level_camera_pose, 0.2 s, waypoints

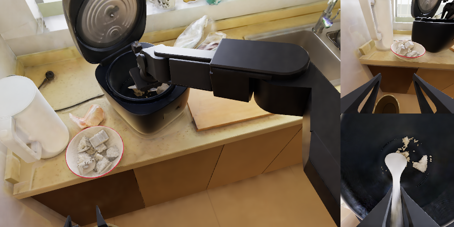R -78 604 509, -22 95 22, 87 9 49, 16. L -227 683 138, -33 24 91, 94 0 34, 71. Camera 773, 0 83 56, 100 0 0
R480651377478595522587509549016 L443671284467524591594500534071

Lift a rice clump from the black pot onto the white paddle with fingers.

R480651379478594526587507549000 L443671284467524591594500534070
